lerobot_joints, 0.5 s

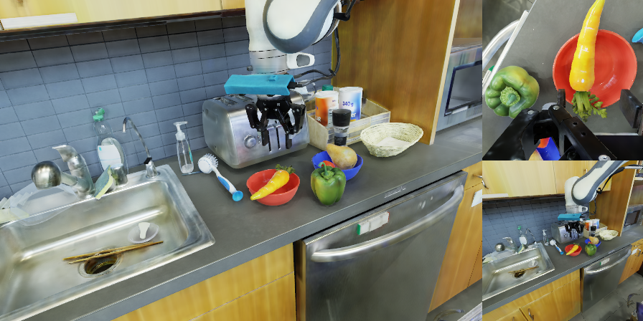R joints 8 9 20 -119 -7 128 91, 511 258 162, 2 -3 -100, 86 52 0, 58. Camera -33 604 423, 83 -37 -42, -46 -88 -11
{"j1.pos": 7.7, "j2.pos": 8.9, "j3.pos": 20.5, "j4.pos": -119.2, "j5.pos": -7.5, "j6.pos": 128.2, "j7.pos": 90.8, "grip.pos": 67}

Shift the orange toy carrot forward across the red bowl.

{"j1.pos": 7.7, "j2.pos": 9.4, "j3.pos": 20.5, "j4.pos": -118.7, "j5.pos": -7.5, "j6.pos": 128.0, "j7.pos": 90.8, "grip.pos": 67}
